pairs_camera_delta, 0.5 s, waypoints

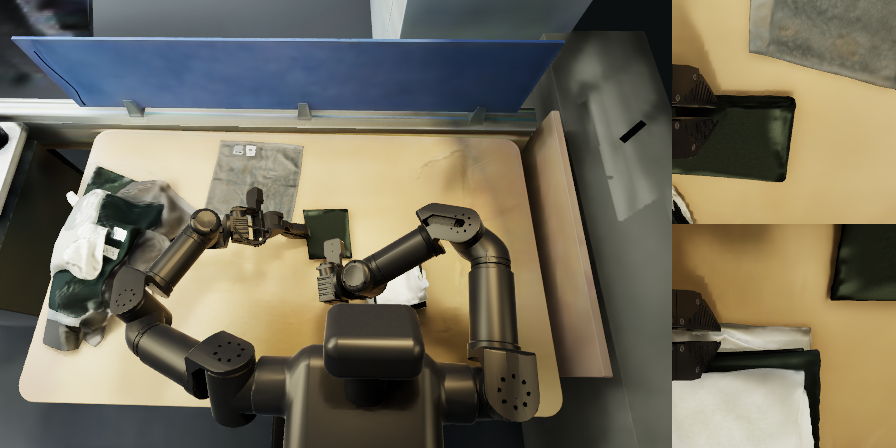R 92 211 1169, 40 29 87, 91 -23 -34, 9. L -98 30 1235, 64 19 75, 76 -33 -56, 9. Camera 1200, 0 -36 -93

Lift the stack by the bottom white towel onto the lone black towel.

R: position x=+3 y=-7 z=-18 rotation rx=+0.0 ry=-1.0 rz=+0.3 grip=-9 | L: position x=-14 y=+58 z=-21 rotation rx=+0.6 ry=+4.6 rz=-2.0 grip=-9
